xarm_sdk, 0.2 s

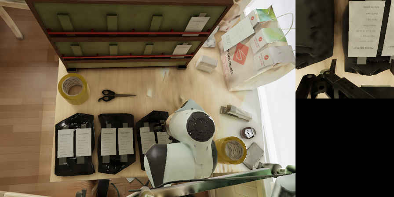R 604 -271 96, 14 4 -99, -25 97 0, 87. Camera 469 -108 899, 28 -9 -96, 14 -98 13
arm.set_servo_cartesian([603.7, -270.8, 95.8, 180.0, 8.1, -165.3])
arm.set_gripper_position(844)

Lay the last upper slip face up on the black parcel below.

arm.set_servo_cartesian([611.4, -278.8, 105.6, 181.2, 17.3, -162.3])
arm.set_gripper_position(849)
